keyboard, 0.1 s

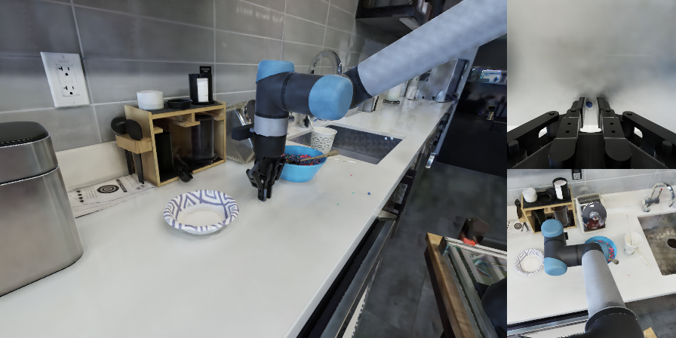R 46 303 541, 0 100 0, 64 0 77, 15. Camera 476, 2 41 91, 100 -5 0

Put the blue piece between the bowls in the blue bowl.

> r1 x15
